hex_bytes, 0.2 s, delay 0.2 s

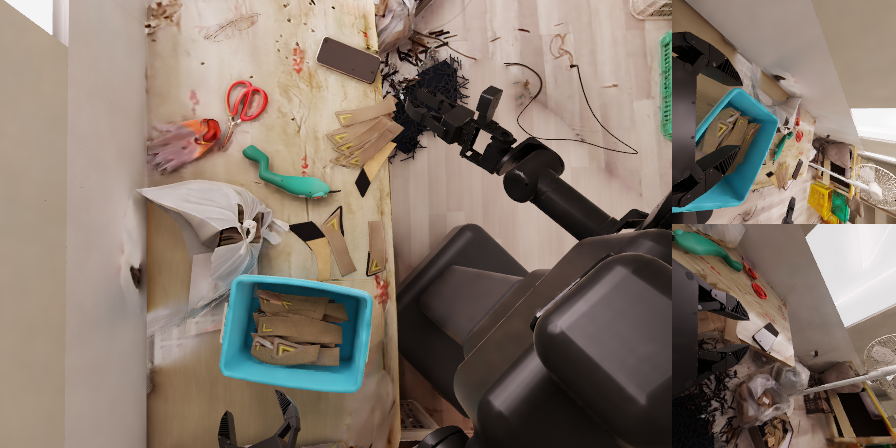R 186 1100 347, -73 32 60, 67 48 57, 42. L -161 897 -284, -32 59 74, 92 0 40, 94. Camera 1190, 0 100 4, 100 0 0

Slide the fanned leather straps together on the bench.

7DA81380D7E18E69A18EF800800800800800800000
